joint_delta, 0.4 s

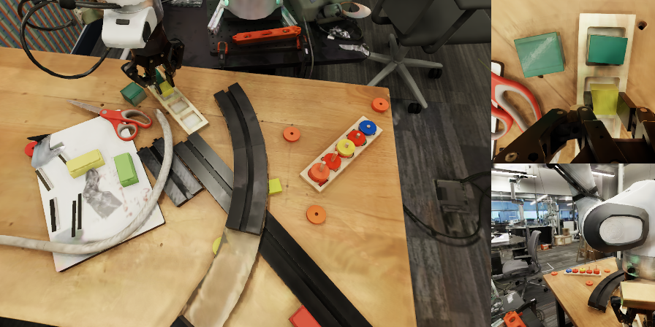R joints -6 5 -26 -155 8 160 -76, 342 -222 39, 0 0 -100, -60 80 0, 26. Camera 805 -63 535, -45 3 -89, 5 100 0

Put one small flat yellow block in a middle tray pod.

R495517509501523513480475
